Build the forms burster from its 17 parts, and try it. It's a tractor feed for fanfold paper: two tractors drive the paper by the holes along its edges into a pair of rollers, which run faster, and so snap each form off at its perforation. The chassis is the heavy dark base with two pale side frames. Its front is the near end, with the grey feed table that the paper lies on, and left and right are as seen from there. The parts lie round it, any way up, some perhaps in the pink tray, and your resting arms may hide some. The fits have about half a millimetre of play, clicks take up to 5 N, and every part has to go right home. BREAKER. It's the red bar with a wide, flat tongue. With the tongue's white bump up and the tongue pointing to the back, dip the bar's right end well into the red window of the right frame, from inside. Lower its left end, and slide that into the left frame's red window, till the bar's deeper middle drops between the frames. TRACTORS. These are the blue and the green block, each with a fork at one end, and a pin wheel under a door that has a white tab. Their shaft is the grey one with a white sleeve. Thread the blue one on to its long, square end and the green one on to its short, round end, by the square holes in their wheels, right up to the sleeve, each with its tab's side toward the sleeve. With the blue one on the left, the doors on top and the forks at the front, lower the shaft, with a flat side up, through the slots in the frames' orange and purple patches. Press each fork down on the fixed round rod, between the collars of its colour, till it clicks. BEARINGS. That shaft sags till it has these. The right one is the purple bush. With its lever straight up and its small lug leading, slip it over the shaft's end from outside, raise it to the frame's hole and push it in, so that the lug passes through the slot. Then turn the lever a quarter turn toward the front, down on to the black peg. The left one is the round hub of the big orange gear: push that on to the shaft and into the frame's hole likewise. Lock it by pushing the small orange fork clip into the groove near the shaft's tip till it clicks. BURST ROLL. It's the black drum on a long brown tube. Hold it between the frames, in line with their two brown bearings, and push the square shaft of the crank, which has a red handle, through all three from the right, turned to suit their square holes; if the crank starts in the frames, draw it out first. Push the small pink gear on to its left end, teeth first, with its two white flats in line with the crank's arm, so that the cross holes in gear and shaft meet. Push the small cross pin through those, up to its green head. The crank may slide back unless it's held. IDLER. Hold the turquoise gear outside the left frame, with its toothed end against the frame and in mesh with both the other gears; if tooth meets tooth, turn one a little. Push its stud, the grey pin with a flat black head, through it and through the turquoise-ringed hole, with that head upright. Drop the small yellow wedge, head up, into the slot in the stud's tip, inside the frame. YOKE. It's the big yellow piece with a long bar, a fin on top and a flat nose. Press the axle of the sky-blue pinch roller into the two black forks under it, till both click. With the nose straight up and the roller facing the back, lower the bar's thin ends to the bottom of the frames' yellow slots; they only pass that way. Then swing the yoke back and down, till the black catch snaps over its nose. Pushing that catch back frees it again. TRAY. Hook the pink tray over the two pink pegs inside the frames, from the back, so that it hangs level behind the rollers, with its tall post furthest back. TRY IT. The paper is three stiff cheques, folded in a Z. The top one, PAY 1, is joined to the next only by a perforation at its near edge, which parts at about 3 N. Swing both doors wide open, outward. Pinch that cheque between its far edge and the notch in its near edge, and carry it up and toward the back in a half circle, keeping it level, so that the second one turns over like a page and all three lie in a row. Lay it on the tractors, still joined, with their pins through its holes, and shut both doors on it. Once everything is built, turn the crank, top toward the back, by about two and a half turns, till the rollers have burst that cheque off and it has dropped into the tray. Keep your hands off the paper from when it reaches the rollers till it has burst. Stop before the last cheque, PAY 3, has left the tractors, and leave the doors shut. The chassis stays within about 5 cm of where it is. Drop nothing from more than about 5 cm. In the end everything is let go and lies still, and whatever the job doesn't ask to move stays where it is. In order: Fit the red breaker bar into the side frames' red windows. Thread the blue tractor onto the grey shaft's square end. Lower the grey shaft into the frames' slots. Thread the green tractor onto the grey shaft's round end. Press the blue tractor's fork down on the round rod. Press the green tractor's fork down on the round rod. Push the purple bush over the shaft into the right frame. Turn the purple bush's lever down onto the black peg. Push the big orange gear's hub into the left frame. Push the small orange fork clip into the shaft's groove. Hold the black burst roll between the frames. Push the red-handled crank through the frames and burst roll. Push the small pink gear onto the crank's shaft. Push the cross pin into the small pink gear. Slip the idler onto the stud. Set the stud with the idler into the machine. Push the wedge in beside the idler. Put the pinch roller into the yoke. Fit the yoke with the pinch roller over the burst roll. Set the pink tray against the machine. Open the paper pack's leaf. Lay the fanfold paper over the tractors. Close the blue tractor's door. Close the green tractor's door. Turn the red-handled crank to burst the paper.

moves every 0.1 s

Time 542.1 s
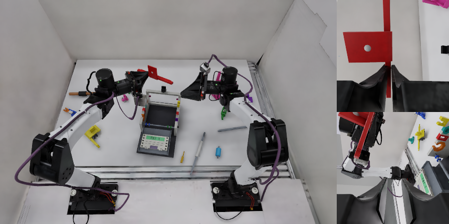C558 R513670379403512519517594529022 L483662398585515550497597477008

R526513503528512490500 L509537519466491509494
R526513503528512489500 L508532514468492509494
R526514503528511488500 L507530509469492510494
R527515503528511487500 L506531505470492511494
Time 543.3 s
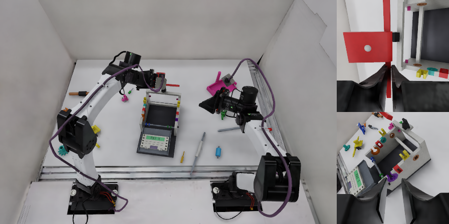C558 R536683377421522557560542568022 L485686402557574534483552416008

R532521499522507478500 L489526469474493519494
R532522498521507477500 L487524467474494520494
R532522498520506476500 L484523463475494521494
R532521497519506475500 L482521461475494521494
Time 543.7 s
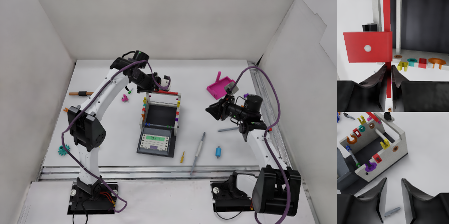C558 R545689375430526566571515569022 L482692395541589521480531407008

R524516499514504481500 L480523459475495522494
R516510501508503488500 L480523460475495522494
R509506502504501493500 L485529468479496518494
R506504502502501496500 L491531475484497513494
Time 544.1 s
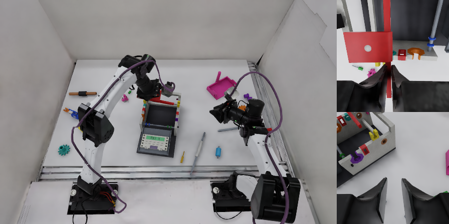C558 R548691375434528570573501568022 L478699388524597506480511403008

R505504502 L495529481488498508494
R504503502 L499525486491499505494
R503503501 L502522489493499503494
R502502500 L504519492495500502494
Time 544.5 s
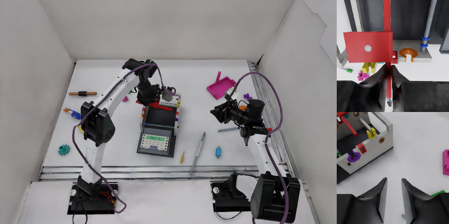C558 R549691375435528571574499568022 L476705385519598500480504402008

R501502500 L505518493496500501494
L505516494497500501494
L505514494
L505512494
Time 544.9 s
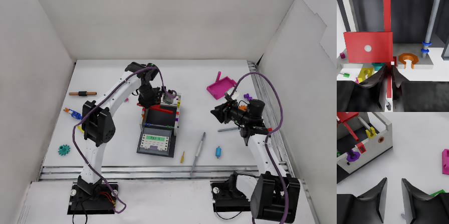C558 R550691375436528571574498567022 L477710384518598498480502402008

L505510494
L504506494
L504503495
L503500494
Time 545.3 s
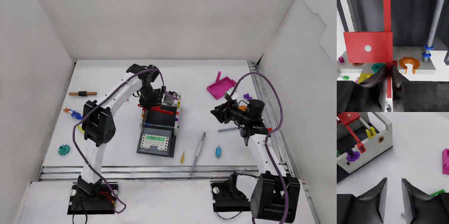C558 R550692375436528571574498567022 L477712385518598499480502402008

L502500493
L502500493
L502500492
L502500493
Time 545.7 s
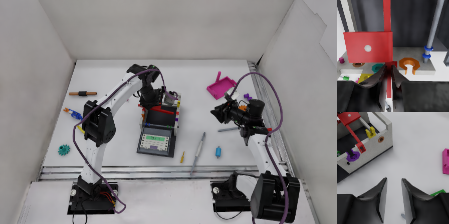C558 R550692375436528571574498567022 L478712385519598499480503402008

L501500494
L499500496
L498500497
L498500497
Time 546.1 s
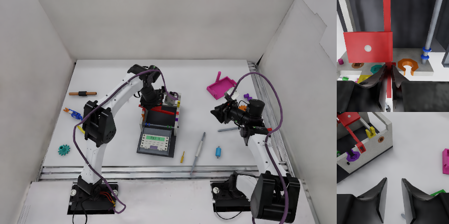C558 R550692375436528571574498567022 L478712384518598498480502402008

L499500498
hold
hold
hold
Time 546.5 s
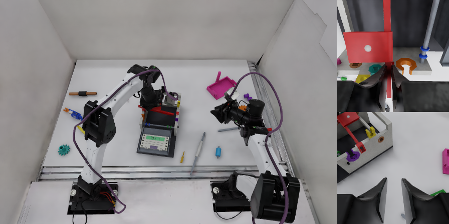C558 R550692375436528571574498567022 L478712383518598497480501402008

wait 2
L503500500
L506500500
L508500500
L511500500500501500494
L511500500
L509500501
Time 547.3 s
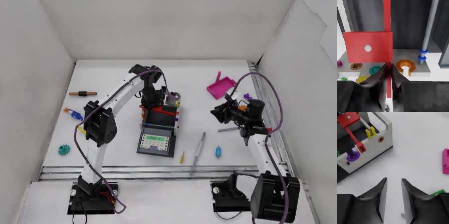C558 R550692375436528571574498567022 L480712383518598497480501402008

L505501500
L503500501
L504500502
L504500502
L503501502
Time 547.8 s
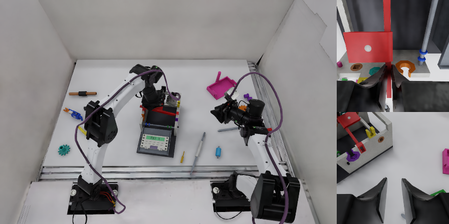C558 R550692375436528571574498567022 L480712383518598497480501402008

L503501501
hold
hold
hold
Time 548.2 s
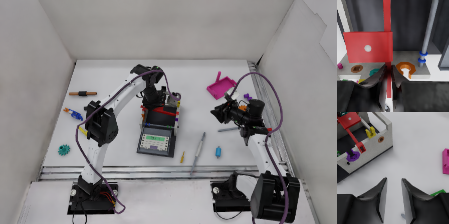C558 R550692375436528571574499567022 L481712383518598497480501402008

hold
hold
hold
L500500501499500499494
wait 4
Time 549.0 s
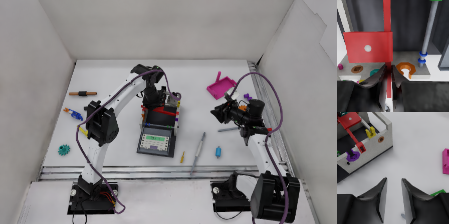C558 R550692375436528571574499567022 L481712383518598496480500402008

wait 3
L501500500
L502500500
L503500500
L502500500
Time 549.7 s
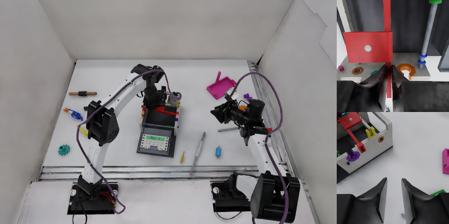C558 R550692375436528571574499567022 L482712383519598496479500402008

L502500500
L502500500
hold
L502500501
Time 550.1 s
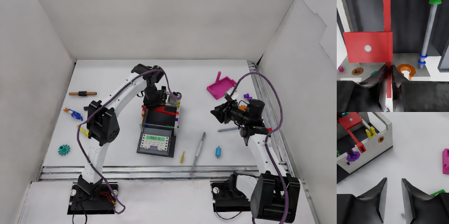C558 R550692375436528571574499567022 L482712383519598495479499402008

L502500501
L502500501
L502500501
hold
hold
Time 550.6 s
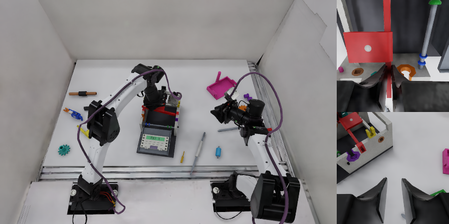C558 R550692375436528571574499567022 L482712383519598495479499402008

hold
hold
hold
L503501501
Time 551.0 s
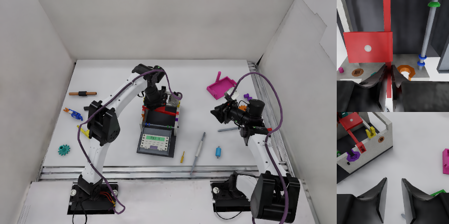C558 R550692375436528571574499567022 L483712383519598495480499402008

L507503501
L510503500501500500494
L512504499
L508506500500499496494
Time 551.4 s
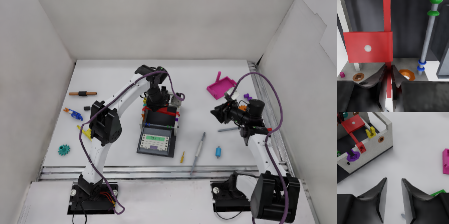C558 R550692375436528571574499567022 L486713382519598495479499402008

L506507501500499492494
L502510500499500489494
L499510500499500487494
L496504500500500488494
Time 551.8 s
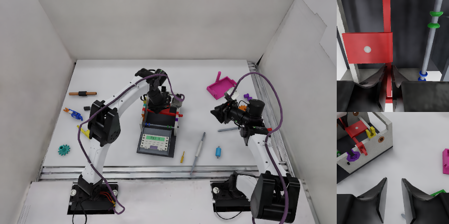C558 R550692375436528571574499567022 L489717382528596493480499402008

L494502501500500488494
L494502501501501488494
L494501501501501488494
L494499501501501492494
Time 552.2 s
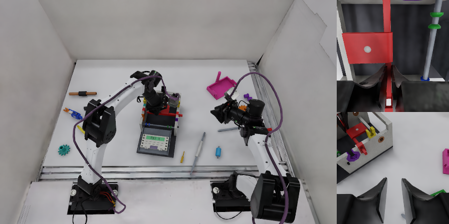C558 R550692375436528571574499567022 L489719381538592491481499402008

L495496502502501495494
L494494501502501497494
L494494501503501497494
L494494501502501497494
L494494500502501498494
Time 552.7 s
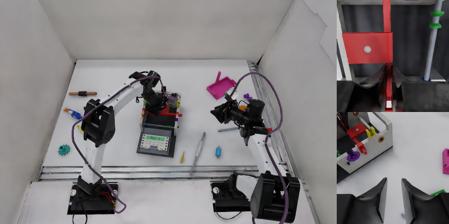C558 R550692375436528571574499567022 L488720382540591491480499402008

L495493500
L496493500
L499493500
L500494499
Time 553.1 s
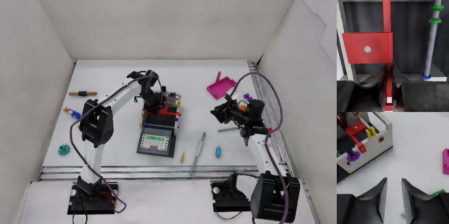C558 R550692375436528571574499567022 L487719382541591492480500402008

L501497499
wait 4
L499499500
L497499500501500501494
L496499501
L495499501501500502494
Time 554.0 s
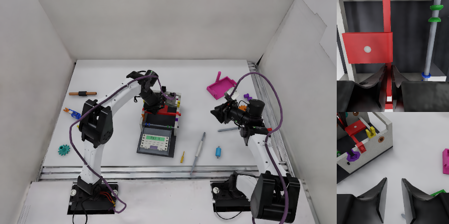C558 R550692375436528571574499567022 L487718382540591493480501402008

L495500501
L494500501501500503494
L494500502
L495500501
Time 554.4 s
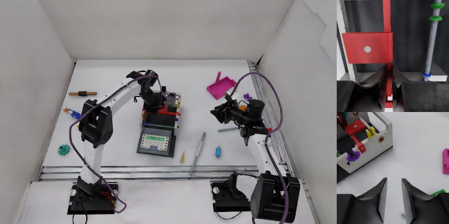C558 R550692375436528571574499567022 L487718382540591493479502402008

L495500501
L495500501
L495500501
L495500501
L496500501
L496500501
L496500501
L496500501
L496500501
L497500501
L497500501
L497500501
L497500501
L497500501
L499500500
L500500500
L502500500
L504501500
L504500499
L504501499
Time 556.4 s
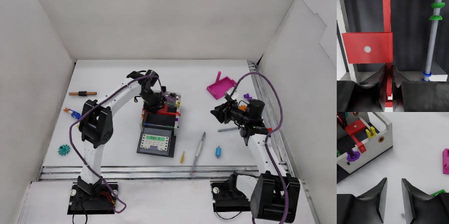C558 R550692375436528571574499567022 L487718382539592494479503402008

L504501499
L504501499
L504501499
L504501499
L504501499
L504501499
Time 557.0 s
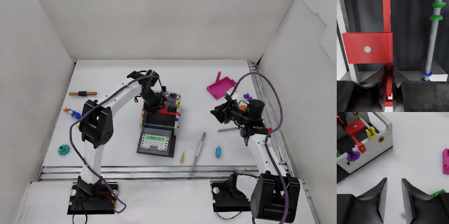C558 R550692375436528571574499568022 L486718382538592494479503402008

L504501499
L503502499
L503502499
L503502500
L503502500
